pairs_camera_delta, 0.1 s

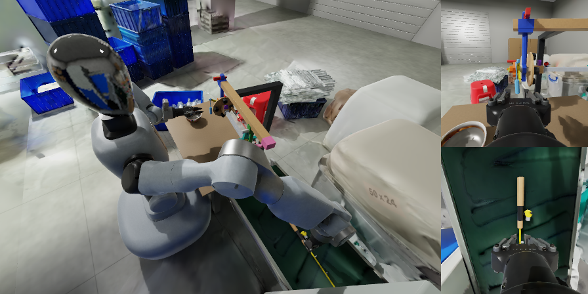R 369 419 712, 15 72 68, 91 -37 19, 21. L -128 -243 1151, 92 -16 36, 36 70 -61, 33. Camera 1304, 0 -65 -76

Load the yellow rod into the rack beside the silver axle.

R: position x=+2 y=+5 z=+4 rotation rx=-0.1 ry=+0.2 rz=-0.2 grip=+1 | L: position x=+0 y=+0 z=+0 rotation rx=+0.0 ry=-0.1 rz=+0.0 grip=+1
